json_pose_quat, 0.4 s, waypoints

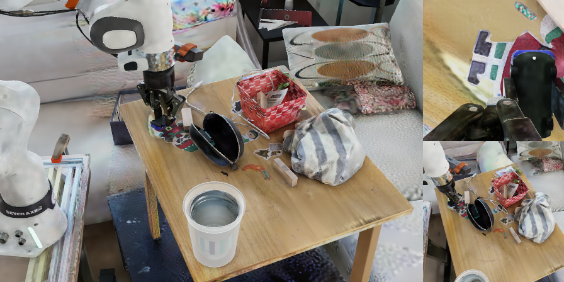R 337 137 34, 2 0 -100, 75 -66 1, 31. Camera 376 -894 867, 6 74 -66, 100 -9 -1
{"arm": {"position": [0.337, 0.137, 0.034], "rotation": [0.002, 0.910, 0.415, 0.008], "gripper": 0.031}}

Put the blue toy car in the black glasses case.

{"arm": {"position": [0.383, 0.092, 0.124], "rotation": [0.023, 0.748, 0.662, 0.034], "gripper": 0.000}}
